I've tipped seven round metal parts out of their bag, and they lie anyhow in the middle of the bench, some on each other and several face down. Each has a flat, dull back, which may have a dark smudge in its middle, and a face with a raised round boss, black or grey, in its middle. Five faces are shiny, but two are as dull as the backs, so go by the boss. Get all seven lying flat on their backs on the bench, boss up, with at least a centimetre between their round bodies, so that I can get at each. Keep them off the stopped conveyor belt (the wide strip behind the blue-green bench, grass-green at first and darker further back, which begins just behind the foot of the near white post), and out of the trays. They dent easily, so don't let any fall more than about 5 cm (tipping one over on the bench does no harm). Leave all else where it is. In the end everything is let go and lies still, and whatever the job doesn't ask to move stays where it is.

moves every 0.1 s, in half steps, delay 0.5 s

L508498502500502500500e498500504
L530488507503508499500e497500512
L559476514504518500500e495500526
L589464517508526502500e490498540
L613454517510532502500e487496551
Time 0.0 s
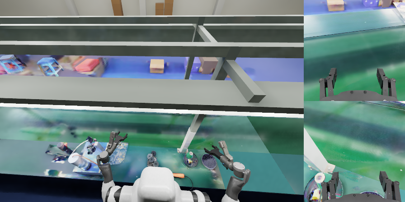C546 R617748349474556578595502530073e607753237 L426750386531528591595498469073e422772259

L638446511510540502500e485492561
L654442501511546505500e481486570
L662444487513550510500e480480577
L668452470511552514500e478474580
L665462453511554518500e477466584
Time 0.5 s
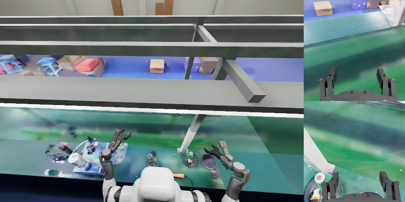C546 R617748349474556578595502530073e607753237 L441745388543525587590500455073e421772265

L656476438510556522500e476458586
L639494428507554528500e476450586
L620514421506552534500e473442582
L595532418505548537500e474436576
L568550419504544539500e473430569
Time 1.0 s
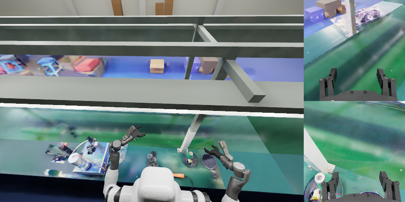C546 R617748349474556578595502530073e607753237 L481732385574523563562511422073e416767283

L541564426500540542500e472426560
L514574436497534545500e473422554
L491578447497528545500e475422546
L468578459495522544500e475424535
L451574468493518543500e475426526
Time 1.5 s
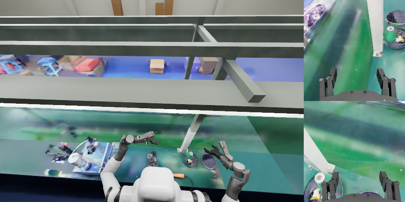C546 R617748349474556578595502530073e607753237 L513736364586544525515526405073e409754303

L439568479494512541500e477428520
L432558486494508537500e479434512
L430548490493506534500e480442506
L432540495493502530500e483448503
L439530498494500523500e485456500
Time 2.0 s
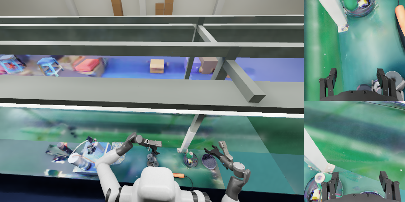C546 R617748349474556578595502530073e607753237 L513755349566575501479520404073e403735314

L448522498496498518500e486466498
L462516500496498514500e490476498
L477508498497500507500e496486500
L491502500e498494499
hold
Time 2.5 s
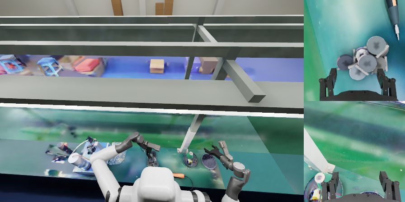C546 R617748349474556578595502530073e607753237 L496769345541591491469505405073e398721317

hold
hold
hold
L504508495503508508500
L511518490507514514500
